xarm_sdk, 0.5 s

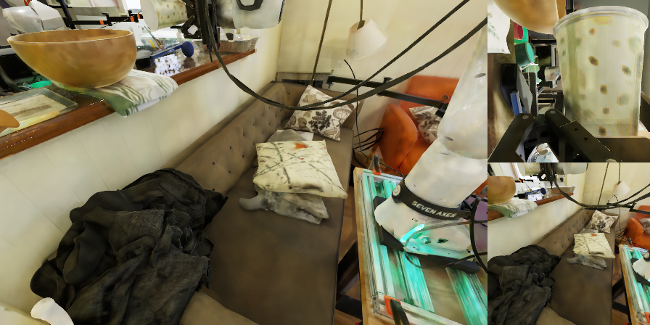R 802 -137 781, 99 10 -5, 5 0 100, 72. Camera 310 481 802, 28 -73 -63, -93 -37 2
arm.set_servo_cartesian([802.3, -137.1, 781.4, 92.8, -0.3, 95.5])
arm.set_gripper_position(694)

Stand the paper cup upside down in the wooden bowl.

arm.set_servo_cartesian([820.5, -87.6, 804.9, 101.5, 22.8, 102.0])
arm.set_gripper_position(696)
